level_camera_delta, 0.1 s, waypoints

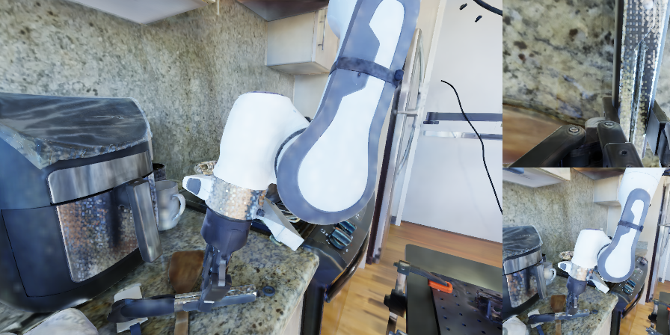R -73 312 313, -27 96 -6, 21 0 -98, 23. Camera 334, 0 25 97, 100 -1 0

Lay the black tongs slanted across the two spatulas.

R499501497501500500477
